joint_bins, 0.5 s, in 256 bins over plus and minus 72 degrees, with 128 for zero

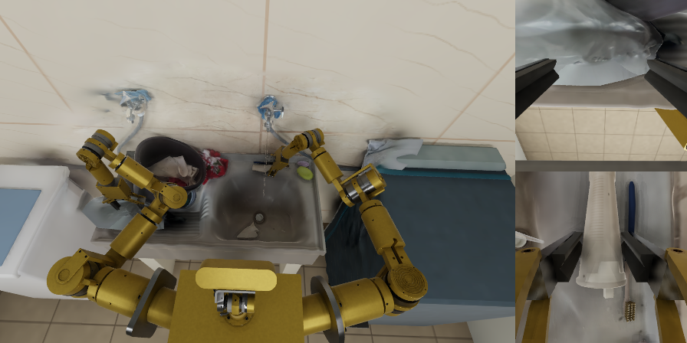R joints -11 83 43 -31 54 79 -56, 638 -84 234, 26 29 -92, 96 -10 24, 44. L joints -7 107 -134 -95 107 135 72, 346 495 328, 0 1 -100, 2 -100 -1, 91. Camera -126 -31 1387, 54 0 -84, 3 -100 2

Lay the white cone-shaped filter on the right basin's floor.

124 112 116 70 131 145 171 0 128 128 128 128 128 128 128 255
